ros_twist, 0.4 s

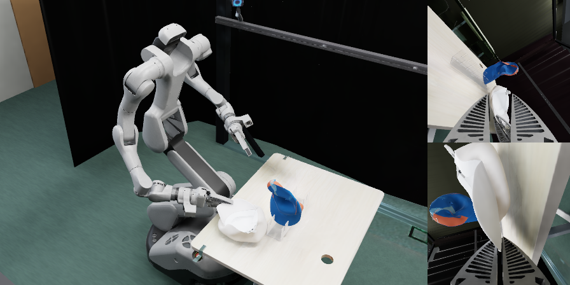R 292 -183 48, 84 52 -15, -23 9 -97, 7. L 231 56 178, 78 -62 -11, -25 -46 85, 45. Base. Camera 1011 -1356 1321, -47 68 -56, 82 57 0

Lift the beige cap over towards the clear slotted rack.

right_twist: {linear: {x: -0.054, y: 0.026, z: 0.090}, angular: {x: -0.41, y: -0.19, z: 0.08}}
right_gripper: {position: 0.000}
left_twist: {linear: {x: 0.000, y: 0.000, z: 0.000}, angular: {x: 0.00, y: 0.00, z: 0.00}}
left_gripper: {position: 0.045}
cmd_vel: {linear: {x: 0.000, y: 0.000}, angular: {z: 0.000}}
